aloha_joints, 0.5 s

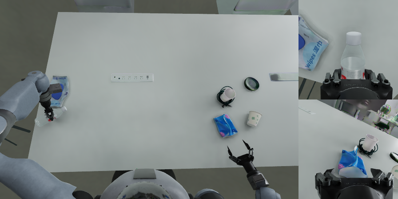R joints -132 55 71 100 27 26 -27, 240 -524 82, 89 15 -43, 32 -88 36, 87. L joints -51 -39 123 -67 -32 31 71, 408 556 75, -32 21 -92, -85 -50 18, 55. Camera 146 -2 1090, 34 -3 -94, -1 -100 3
[-0.889, -0.680, 2.141, -1.162, -0.560, 0.541, 1.236, 0.53, -2.299, 0.967, 1.248, 1.752, 0.479, 0.447, -0.464, 0.85]

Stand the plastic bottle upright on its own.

[-0.926, -0.704, 2.200, -1.169, -0.606, 0.528, 1.221, 0.47, -2.297, 0.969, 1.249, 1.752, 0.479, 0.447, -0.466, 0.85]
